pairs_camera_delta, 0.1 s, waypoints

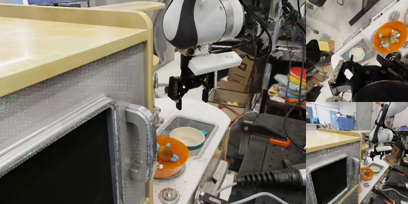R 116 11 795, 3 87 49, -90 24 -37, 88. Camera 563, 0 -91 -42

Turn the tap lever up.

position x=+16 y=+23 z=+22 rotation rx=-5.5 ry=-2.2 rz=+1.1 grip=-1
